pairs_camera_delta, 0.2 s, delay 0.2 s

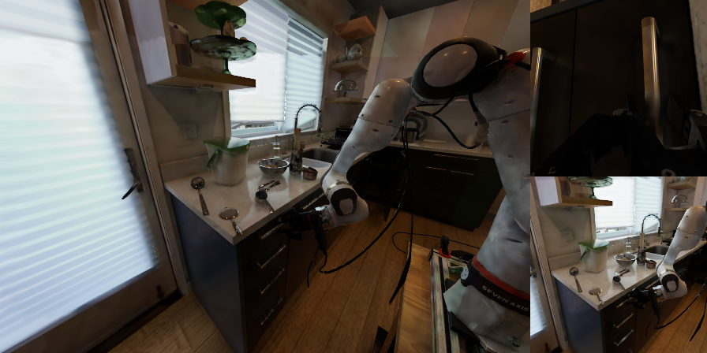R 50 214 694, -94 27 20, -29 -95 -6, 36. Camera 377, 1 -93 -37

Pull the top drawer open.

position x=+2 y=-2 z=+2 rotation rx=+0.6 ry=+0.0 rz=-0.2 grip=+1
